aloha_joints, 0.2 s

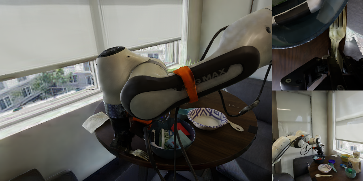R joints 25 41 9 -70 -15 111 20, 657 362 15, 8 -9 -99, -31 94 -12, 11. Camera 298 622 412, 69 -62 -38, -69 -72 -8
[0.439, 0.719, 0.155, -1.215, -0.257, 1.930, 0.341, 0.13]

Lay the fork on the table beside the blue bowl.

[0.436, 0.685, 0.157, -1.261, -0.279, 1.943, 0.358, 0.00]
